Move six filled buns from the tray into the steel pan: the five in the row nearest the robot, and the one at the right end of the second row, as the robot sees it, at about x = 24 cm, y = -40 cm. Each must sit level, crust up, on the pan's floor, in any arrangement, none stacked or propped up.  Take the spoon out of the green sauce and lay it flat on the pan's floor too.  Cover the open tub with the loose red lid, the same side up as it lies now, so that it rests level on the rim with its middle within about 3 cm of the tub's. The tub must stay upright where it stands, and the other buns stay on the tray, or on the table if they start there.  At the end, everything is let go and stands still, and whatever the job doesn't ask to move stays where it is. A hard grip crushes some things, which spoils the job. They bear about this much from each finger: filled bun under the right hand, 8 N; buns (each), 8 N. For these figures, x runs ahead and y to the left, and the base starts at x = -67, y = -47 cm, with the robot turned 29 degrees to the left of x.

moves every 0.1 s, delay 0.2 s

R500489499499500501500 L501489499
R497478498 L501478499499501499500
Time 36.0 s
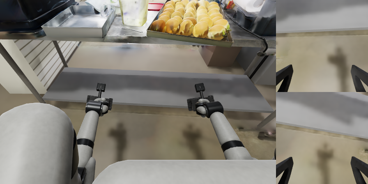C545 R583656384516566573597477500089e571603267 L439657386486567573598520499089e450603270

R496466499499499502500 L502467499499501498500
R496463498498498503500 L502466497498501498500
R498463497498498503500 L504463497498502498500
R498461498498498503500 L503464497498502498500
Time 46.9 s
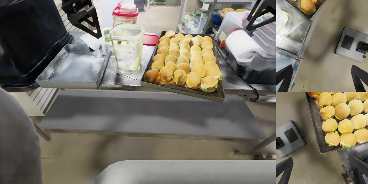C545 R586540367464591521550500587089e611510271 L467541357539591514534500406089e416511272

B519497499
B519497499
B519497499
B519497498
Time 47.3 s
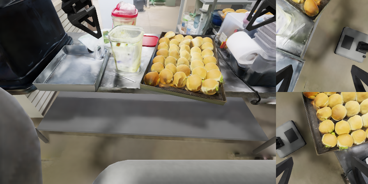C545 R587541369463591521548500588089e614511273 L468541356539591515536500407089e419511270

B519497499
B519498499
B519498499
B519498499
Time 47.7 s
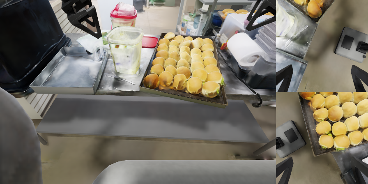C546 R588539366464591521550500587089e613509270 L470540355539591514534500406089e419510270

B520497499
B520497498
B520497499
B519497499
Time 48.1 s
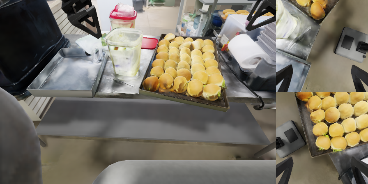C546 R590541365464591522551500586089e613511269 L471542357539591513533500406089e419512273

B519497499
B519497499
B519497498
B519497499
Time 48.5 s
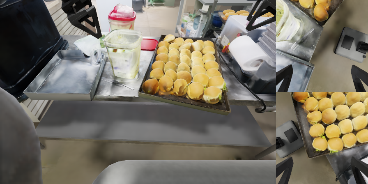C546 R587543366464591521550500586089e612513270 L468544356539591514534500406089e418514271

B519497499
B519497499
B519497499
B519497499
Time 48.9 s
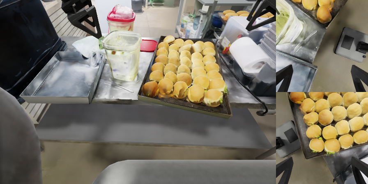C546 R587544366464591521549500587089e613514270 L469544355539591514535500406089e418514270

B519497499
B519497499
B519498498
B519498499
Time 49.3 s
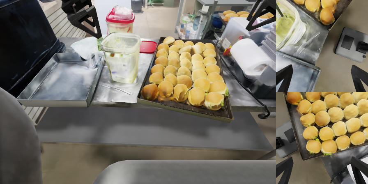C545 R588541366464591522551500586089e612511269 L469542356539591514534500406089e418512272

B519498499
B519497499
B520497499
B520497499
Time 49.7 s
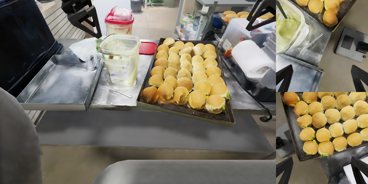C546 R590540367464591521550500586089e615510271 L472541357539591514534500406089e421511272

B520497499
B519497498
B519497498
B519497499
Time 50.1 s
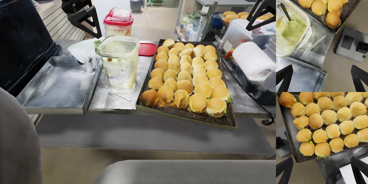C546 R584537367464591521550500587089e609507270 L466538356539591514534500406089e415507272

B519497499
B519497499
B519497499
B519497499
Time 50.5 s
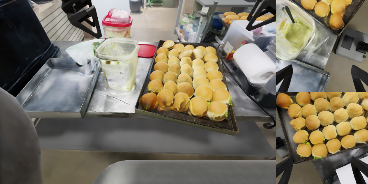C545 R588540364464591522551500586089e613510268 L470541355539591514533500406089e418511271

B519497499
B519498499
B519498499
B519498499
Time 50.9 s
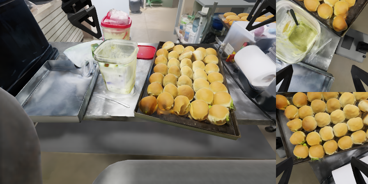C546 R592543367464591522551500586089e616513270 L474544357539591514533500406089e422513273

B520497499
B520497499
B520497499
B519497498
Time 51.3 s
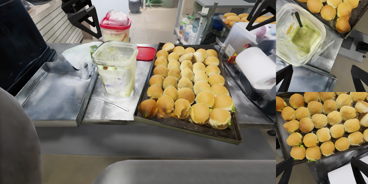C546 R590541365464591522551500586089e614511268 L471542355539591514534500406089e420512271

B519497499
B519497499
B519497499
B519497499
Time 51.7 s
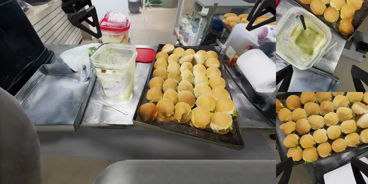C545 R586541364464591522551500586089e610511268 L467542355539591514533500406089e415512271

B519497499
B519497499
B519497499
B519497498
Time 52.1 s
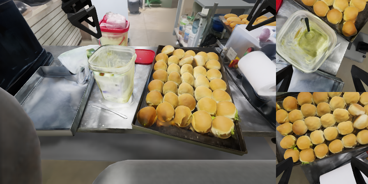C546 R590540365464591522550500586089e614510269 L471541356539591514534500406089e420511271

B519497498
B519498499
B519498499
B519498499
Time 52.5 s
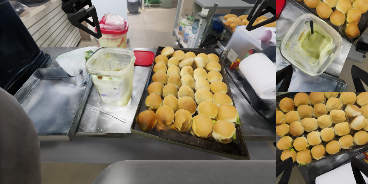C545 R586541364464591522551500586089e610511268 L468542355539591514533500406089e416511271

B520497499
B515497499
B510498499
B505499500
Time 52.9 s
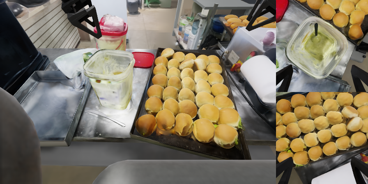C545 R589540365464591521550500586089e614510268 L470541355539591514534500406089e419511270

hold
hold
hold
L504507503501500499494
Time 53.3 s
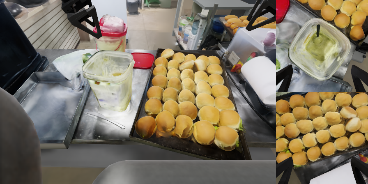C546 R589541364464591522550500586089e614512268 L471542354539591514534500406089e420513270

L508515505501500498494
L513522507500500497485
L517527508500501496488
L518527509501502496482
L517528508501501496489
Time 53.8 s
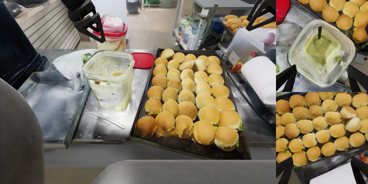C546 R589541364464591522550500586089e614512268 L473548356541590515535500406074e420516272

L517526508501501496483
L518525508501502496490
L517526509501502496483
L515527508501501496490
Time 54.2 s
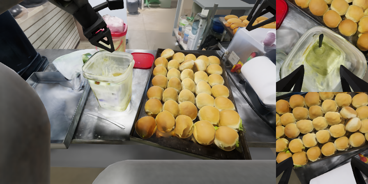C546 R589541364464591522550500586089e614512268 L479560360545588516534500406051e420523276

L509517505500500497494
L506516502500500498492
L505516502501501499492
L505516503501501499495
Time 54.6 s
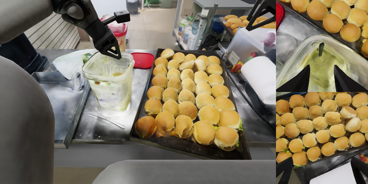C546 R589541364464591522550500586089e614512268 L484569362548586516532500405035e420530279

L504513502
L502510501500500499494
L501509501500500500494
L500509500
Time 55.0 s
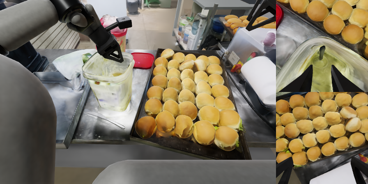C546 R589541364464591522550500586089e614512268 L485573363550585517531500405027e420533280

L500508500
L500509501
L500509500
L501508500
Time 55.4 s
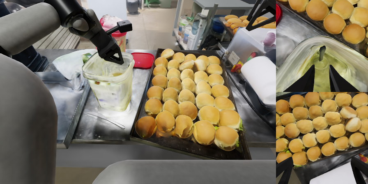C546 R589541364464591522550500586089e614512268 L486576363550585517531500405022e420534280

L500505500
L501502500
hold
hold
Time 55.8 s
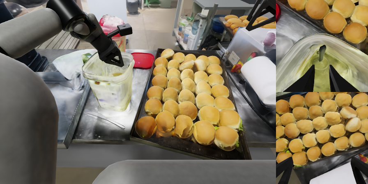C546 R589541364464591522550500586089e614512268 L486578363550585516531500405022e420536280

hold
L502508502
L504515503
L507521502500501499500
L506522502500502499500
L505521503
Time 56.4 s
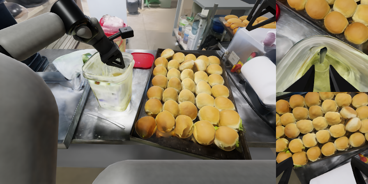C546 R589541364464591522550500586089e614512268 L487582364550585517531501405022e421537281

L505521503
L506519503500501500500
L506518502
L503510502500501500479
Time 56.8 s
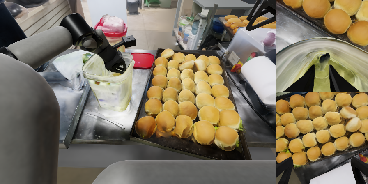C546 R589541364464591522550500586089e614512268 L489590365550585516529501404022e422542282

L501504501500500500479
L500500500500500500489
L499500500499500500490
L499500500499500500490
